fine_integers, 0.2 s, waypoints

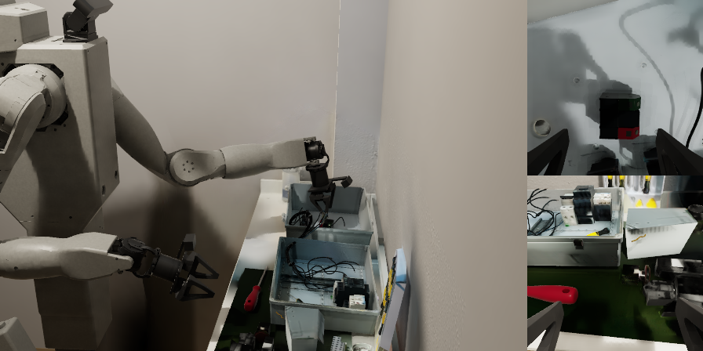R 450 -240 132, 93 2 -36, 1 -100 -2, 90. L 757 359 86, 25 -7 -97, -28 -96 -1, 68. Base. Camera 655 -1541 897, -6 94 -34, 100 6 0
44955,-23964,13229,-25725,-44,-17649,8957,75694,35854,8551,30546,-4402,3981,6813,0,0,0

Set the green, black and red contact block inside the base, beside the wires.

44955,-23964,13244,-25705,-42,-17680,8931,75815,35563,7217,30546,-4402,3981,6946,-5,0,5
